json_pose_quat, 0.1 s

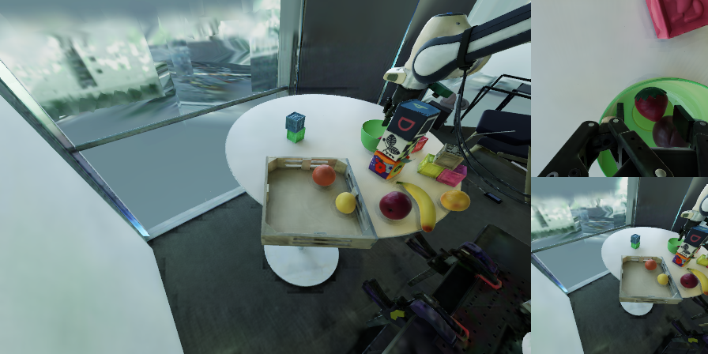R 606 -331 77, 2 -3 -100, -87 49 -3, 55. Camera 315 438 493, 58 -39 -72, -55 -83 0
{"arm": {"position": [0.606, -0.331, 0.077], "rotation": [0.004, -0.502, 0.864, -0.017], "gripper": 0.055}}

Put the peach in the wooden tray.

{"arm": {"position": [0.593, -0.323, 0.092], "rotation": [0.001, -0.503, 0.864, 0.000], "gripper": 0.054}}
